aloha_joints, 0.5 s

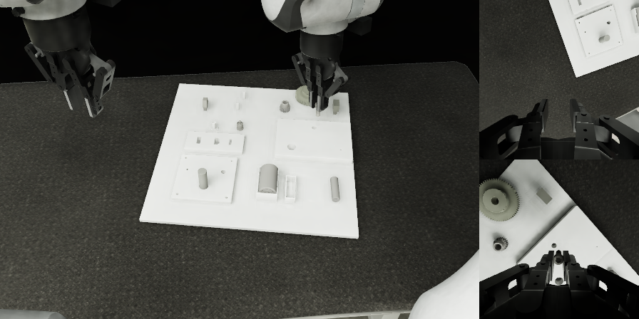R joints 0 26 7 -113 -6 130 21, 578 -188 93, -13 -4 -99, -82 -56 13, 11. L joints 4 -20 -10 -144 -4 125 -18, 420 200 257, 0 0 -100, -51 -86 0, 27. Camera -124 14 706, 67 -4 -74, -8 -100 -1
[0.070, -0.345, -0.183, -2.519, -0.075, 2.180, -0.307, 0.32, 0.005, 0.447, 0.118, -1.965, -0.105, 2.269, 0.371, 0.13]

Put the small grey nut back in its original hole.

[0.070, -0.345, -0.183, -2.519, -0.075, 2.180, -0.307, 0.32, -0.009, 0.492, 0.127, -1.953, -0.084, 2.294, 0.342, 0.00]
